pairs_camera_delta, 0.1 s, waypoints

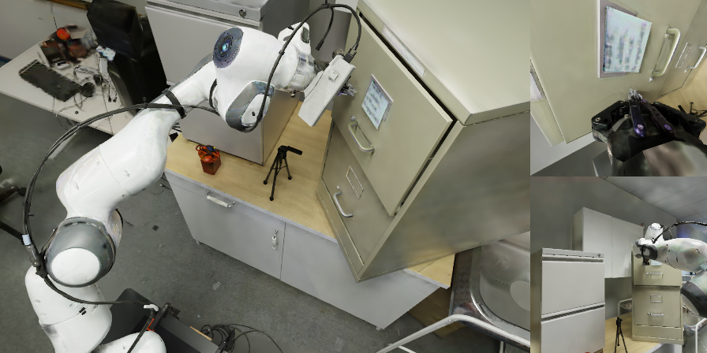R 199 -205 769, 74 1 67, -48 69 53, 0. Camera 1106, -1 -59 -81

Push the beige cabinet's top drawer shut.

position x=+19 y=+2 z=+2 rotation rx=-0.5 ry=-0.2 rz=-0.4
